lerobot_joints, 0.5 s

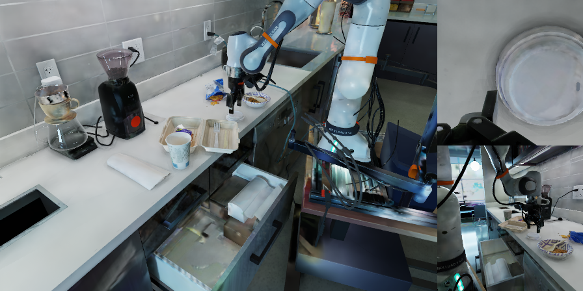R joints -2 0 1 -144 0 144 7, 465 -11 43, 0 0 -100, 15 99 0, 85. Camera 173 1139 630, 26 -79 -56, -95 -31 0
{"j1.pos": -2.5, "j2.pos": -0.3, "j3.pos": 1.0, "j4.pos": -143.7, "j5.pos": -0.5, "j6.pos": 144.2, "j7.pos": 6.9, "grip.pos": 100}

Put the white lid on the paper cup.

{"j1.pos": -2.6, "j2.pos": 2.2, "j3.pos": 0.9, "j4.pos": -144.8, "j5.pos": -0.5, "j6.pos": 147.9, "j7.pos": 6.7, "grip.pos": 100}
